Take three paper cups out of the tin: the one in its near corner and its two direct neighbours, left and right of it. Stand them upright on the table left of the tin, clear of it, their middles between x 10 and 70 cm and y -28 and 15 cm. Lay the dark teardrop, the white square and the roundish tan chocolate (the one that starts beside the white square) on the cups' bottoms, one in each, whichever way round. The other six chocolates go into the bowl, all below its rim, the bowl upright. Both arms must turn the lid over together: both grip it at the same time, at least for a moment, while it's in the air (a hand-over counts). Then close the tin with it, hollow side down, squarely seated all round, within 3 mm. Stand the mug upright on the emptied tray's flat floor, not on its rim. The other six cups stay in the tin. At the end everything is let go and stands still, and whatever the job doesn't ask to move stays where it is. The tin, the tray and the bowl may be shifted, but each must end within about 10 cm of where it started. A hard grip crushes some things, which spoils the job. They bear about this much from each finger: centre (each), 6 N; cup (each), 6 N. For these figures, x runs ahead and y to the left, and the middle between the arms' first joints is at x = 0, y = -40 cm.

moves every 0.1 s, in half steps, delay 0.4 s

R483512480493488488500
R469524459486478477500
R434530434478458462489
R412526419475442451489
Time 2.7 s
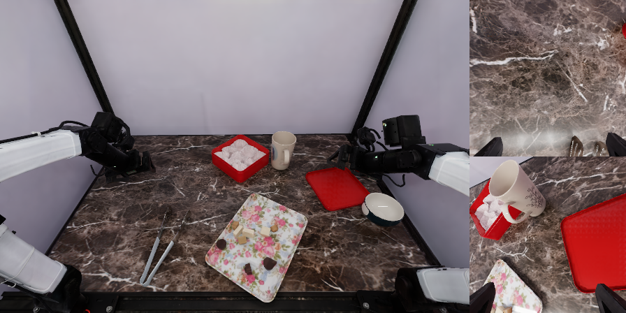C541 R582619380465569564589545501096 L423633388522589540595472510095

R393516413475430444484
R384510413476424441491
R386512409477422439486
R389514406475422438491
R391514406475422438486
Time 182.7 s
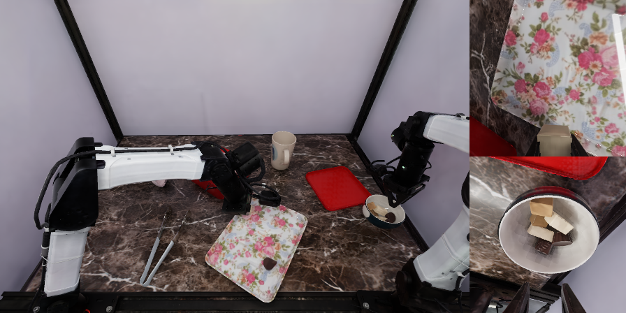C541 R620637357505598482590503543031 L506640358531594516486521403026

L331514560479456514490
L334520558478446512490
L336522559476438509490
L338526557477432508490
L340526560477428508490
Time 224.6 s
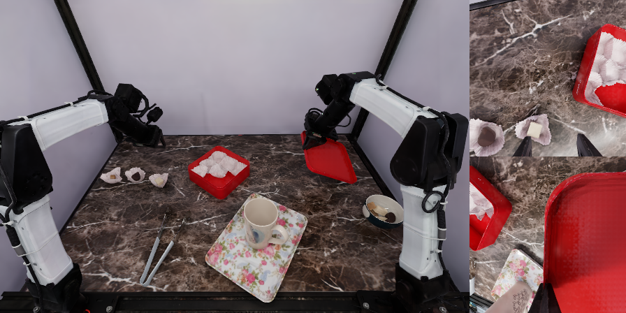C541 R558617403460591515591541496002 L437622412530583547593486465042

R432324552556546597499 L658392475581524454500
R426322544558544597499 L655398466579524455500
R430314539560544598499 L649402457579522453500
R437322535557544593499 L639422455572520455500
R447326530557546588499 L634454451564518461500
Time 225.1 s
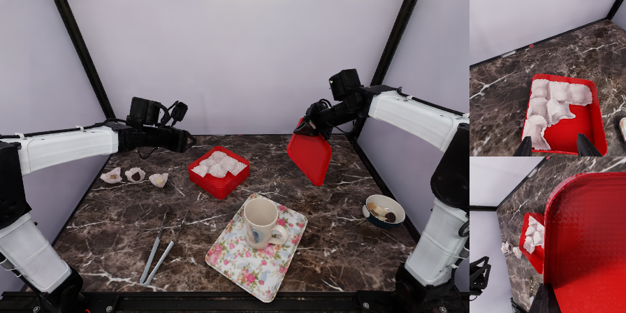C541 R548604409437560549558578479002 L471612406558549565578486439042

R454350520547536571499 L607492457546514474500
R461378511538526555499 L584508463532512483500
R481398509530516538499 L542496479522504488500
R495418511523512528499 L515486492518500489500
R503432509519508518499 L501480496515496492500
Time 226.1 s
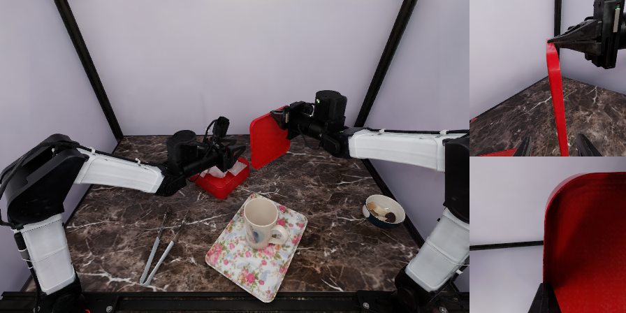C541 R531591414437513577507599489002 L506606394579506561562498421042

R497462497511500505499 L503504497
R499472498507500504499
R499480498
R501484498
R501486498
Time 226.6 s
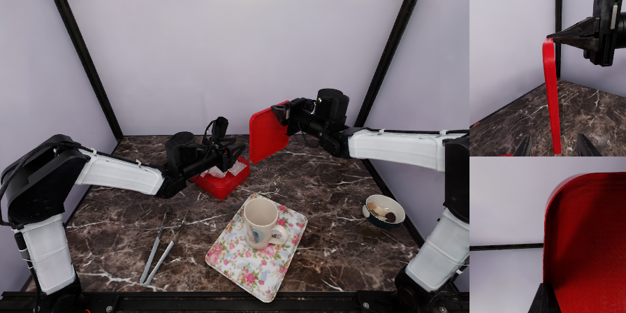C541 R531586415438506578502600494002 L505605393578502562562500422042

R501488498
R501488498
R501488498
R501488498
R501488498
R501490498
R501492498
R501496498
hold
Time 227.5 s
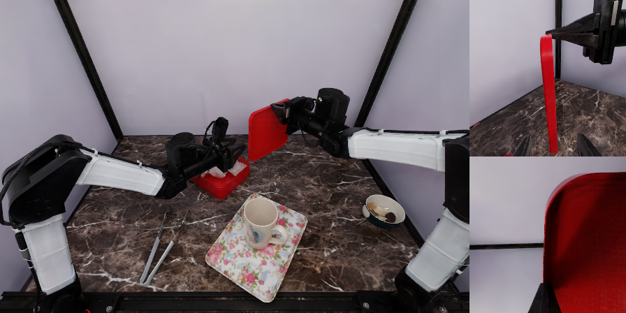C541 R530585415438504578501600496002 L506605393578502562562500422042

hold
R500504500
R500506500
R500504500 L514504510
R500504500 L525506522498500501500
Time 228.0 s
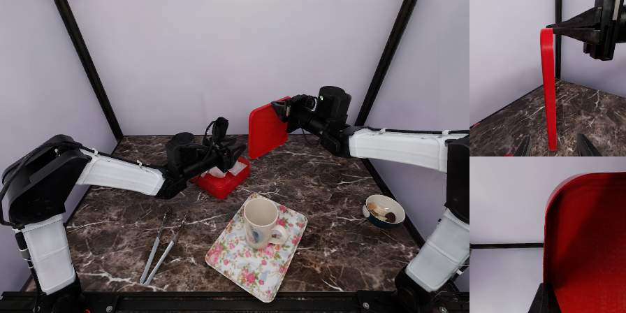C541 R531583414438502578500600497002 L506605393578502562562500422042

R500504500 L540504533499500502493
L548484542501500498493
L549466540506500495491
L543460536506500494495
L528464525506500494500
L516470515506500495500
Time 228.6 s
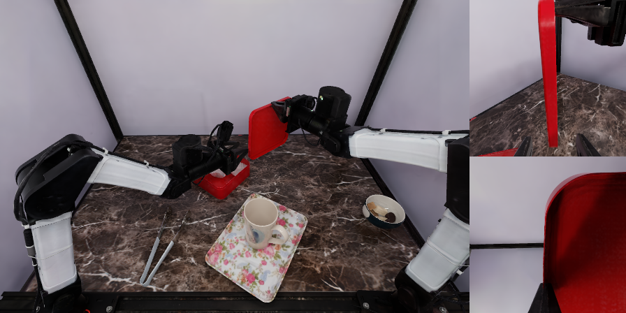C541 R531583414438503578500600497002 L510611397578507562562499422036

L506472508504498495500
L506468508506498495500
L504468507506498494500
L504466507506500494500
L504470507506500495500
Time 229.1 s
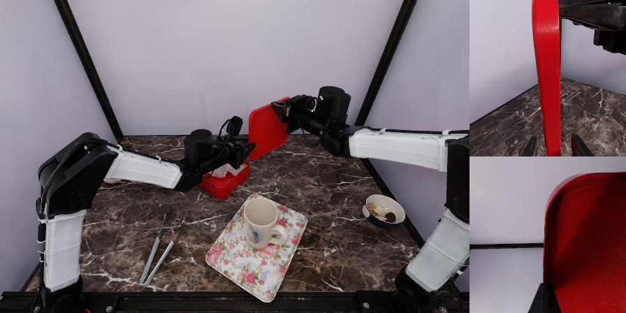C541 R531583414438503578501600497002 L515610400578506562562499421032

L503476505
L501488502
hold
hold
hold
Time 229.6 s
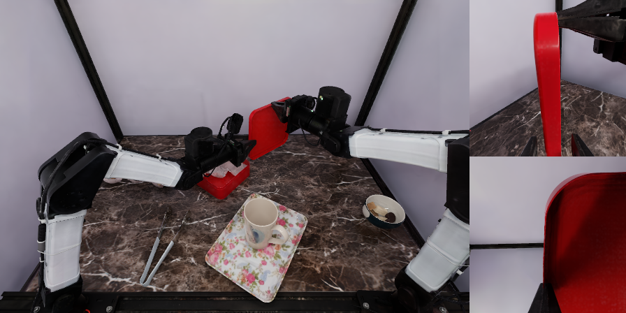C541 R531583414438503578501600497002 L515607401578503562562500422032

L498500499500500500468
L498502499500500500468
L498502499500500500483
L500500500500500500488
L501502498500500500488
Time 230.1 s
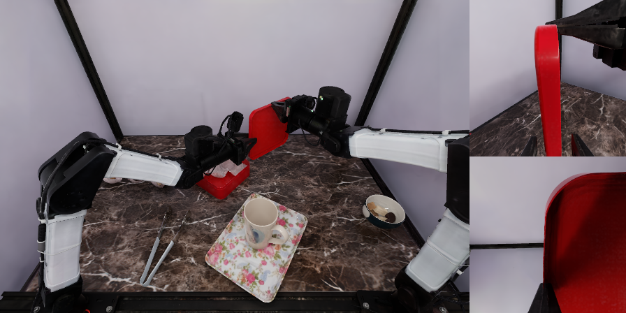C541 R531583414438503578501600497002 L516606401578502562562500422025

L500502500500500500488
L501502498
L500500500
L501500498
hold
R500502500500500500514
R500502500500500500513
R500502500500500500511
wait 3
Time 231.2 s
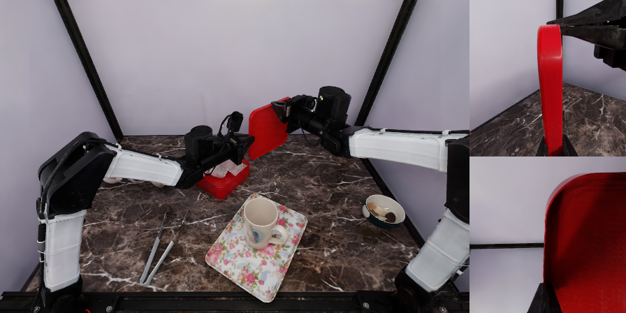C541 R531583414438503578501600497013 L515606401578503562562500422012

R515500477
R532498455498498499500
R557500417502498494500
R576506389503496490500
R563524390524490463500 L486510506516498522490
R541552406540486437500 L478516504535500544490
R504598432550482411506 L465516504555500567490
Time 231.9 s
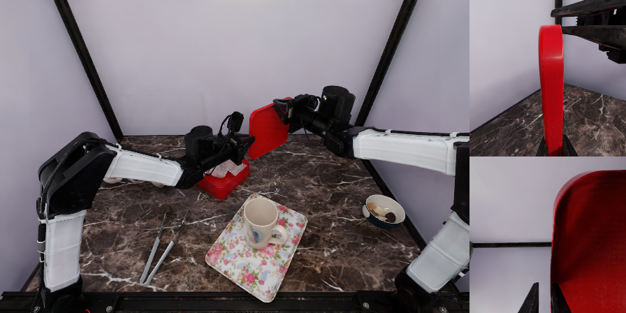C541 R532581411438502578500600498013 L516606401579502562562500421012

R482630449555480394506 L453508503570502580490
R474638454562480387507 L442488505579502585490
R473630452566478386500 L436466505586502583490
R470626447568476387505 L434454503591504580490
R469626445566476386500 L435458501591504580490
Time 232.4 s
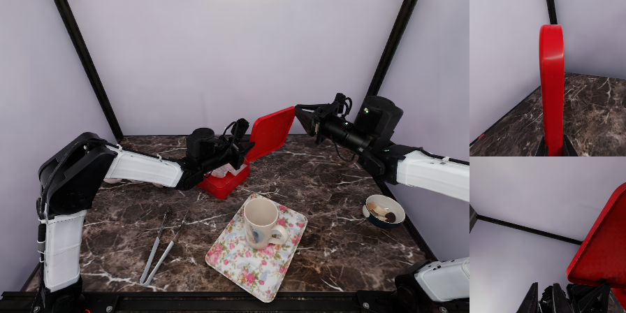C541 R543578391434497575521595523017 L515612400578510561558523422012

R471626445563476390506 L409476504587502577490
R476628447558478390500 L385490507584502574490
R482616455543482413500 L364504509582500569490
R487604460529488432500 L360500512581500562490
R497586476511494455500 L386504509571502549490
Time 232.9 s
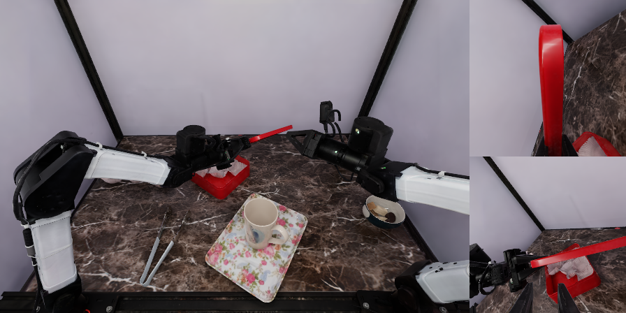C541 R538593382427509568563549560025 L505612400574518565530578444012

R504574487501498469500 L411510502562504538490
R509564497496502480500 L450520499540504520490
R509560497493502483500 L473532498520504508490
R509560497490502486500 L491518501513504500490
R507558496489502488500 L497508503507504498490
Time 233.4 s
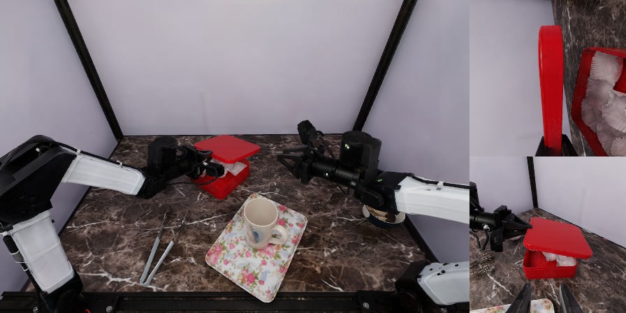C541 R533602374425519564565503576028 L478625402563524574487597479012

R507552496489502488500 L495492503507504496490
R504538499490502491500 L497480503508502494490
R502522501493502496500 L497482503508502494490
R499514502 L497486503506502495490
R498508501 L497490503
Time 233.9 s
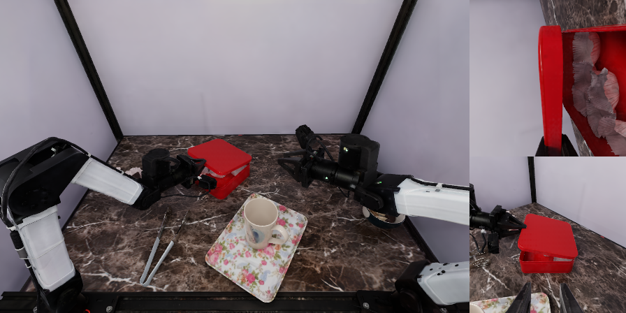C541 R534607373427523564566500575028 L475631401562523575481597485012

R498506501 L498496501
hold
hold
hold
hold
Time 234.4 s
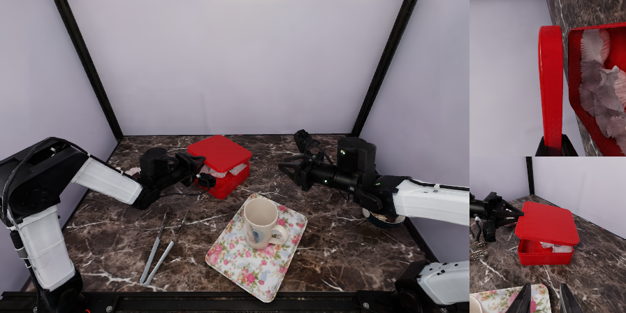C541 R535609374428527564566501575028 L474629402563519575484598489012

hold
R491512516495496494500 L502512501500498500490
R481526534491492489500 L504520501500494500490
R472538565487490481494 L506532500499494502490
R464528590486486479494 L507538498499494502490
R464516604488486478491 L509530497
R465518607488484478494 L510522495
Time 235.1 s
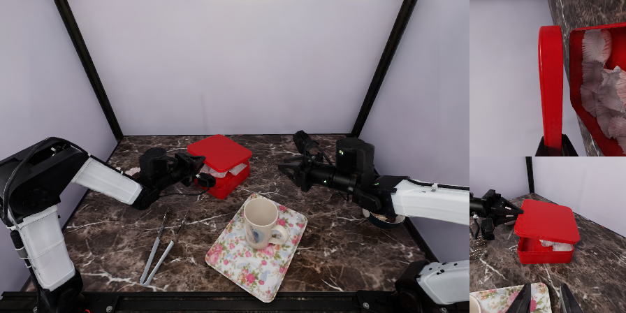C541 R534614375429532562566502575028 L475630402564519575484598489012

R466528598484482476491 L509518497502498499490
R467534595482482476494 L507518498500498500490
R470536593480482475493 L505510497
R470536591478484475500 L505504497
R472534592478484475495 L505500497
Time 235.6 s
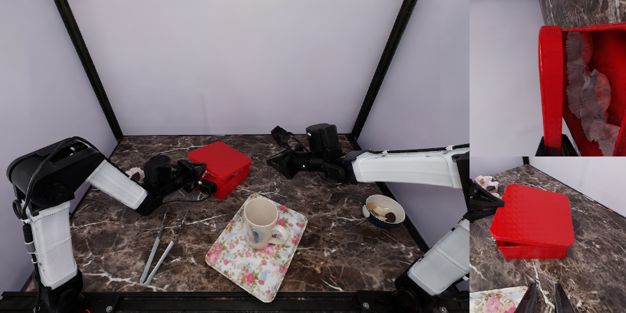C541 R527623395432549555564502577016 L475637402562521575482598487012

R473532590480484477500 L505500497
R475516582486486483494 L505500497
R478502573493488489500 L505500497
R490492539497490495500 L505500497
R499484516498492499500 L503500497
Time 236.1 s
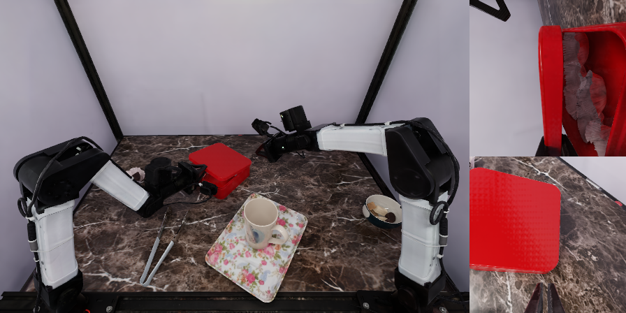C541 R520631414438564546560502580005 L475639402562521575482598487012

R505482497498492501500
R504478499499494502500
R503474505503494503500
R500470506505494506500
R500472506505494506500
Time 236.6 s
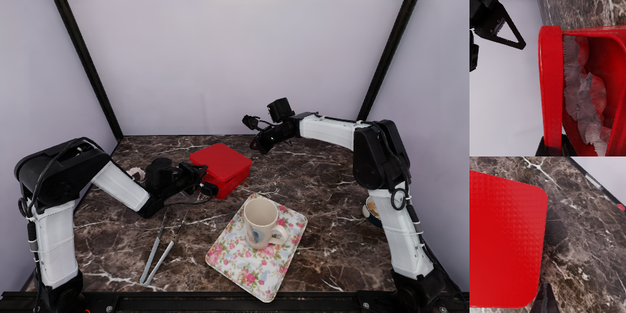C541 R516636425441570540558501582000 L476639401562521576482598487012

R499482504
R498490499
R497494497
R499498498
hold
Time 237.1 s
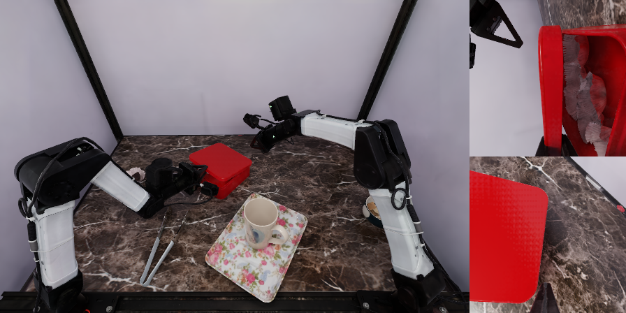C541 R517634426440569540556501583000 L475639401562521576482598487012

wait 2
R489508507500502500508 L494500500501500498508
R483520514 L487498500499500496500
R475534520 L484502497496498493500
R474552523 L482506497492498491500
R472562523 L484516497490498497500
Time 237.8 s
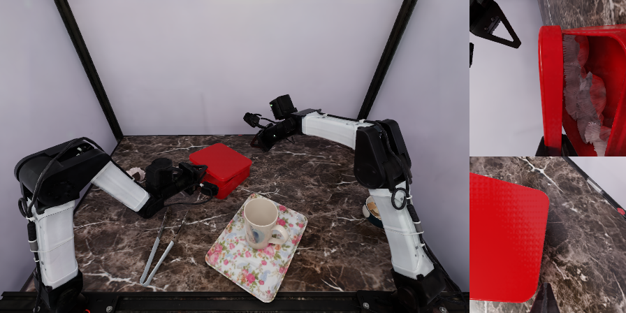C541 R517633426439569539555502583000 L475639401562521576482598487012

R466558521 L486526498489498501500
R467546519504504501500 L486532498488500505500
R469538518506504502500 L488538498488500507500
R476538518506504502500 L488538498487500509500
R482542518506506502500 L488538498489500509500
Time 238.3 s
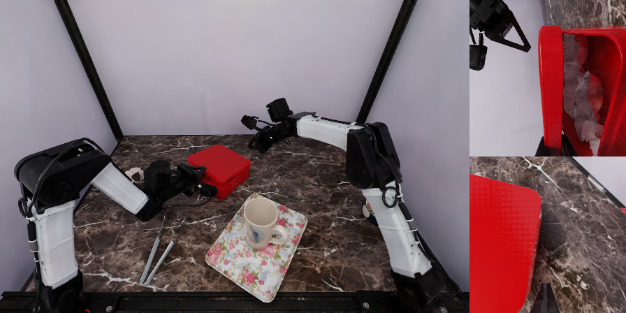C541 R514640429439570538555503584000 L474639400561521576486598485013

R485548514502506499500 L488538498489500509500
R487552509501506498500 L488536498489500509500
R488544505501506498500 L488538498489500509500
R491536503501506498500 L488538498489500509500
R495526503501506498500 L488536498489500507500
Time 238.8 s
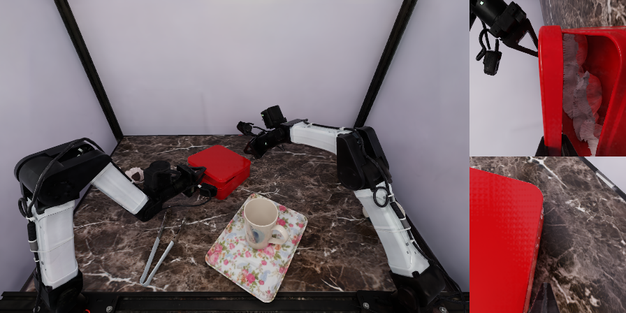C541 R511646431438568538554502584000 L474639400561521576486598485013

R497526503499506498500 L490534497489500507500
R499528502499506498500 L493530496491500508500
R500528500499506498500 L495530496491500508500
R498526499499506498500 L495528496492500506500
R499524496 L495528496492500506500
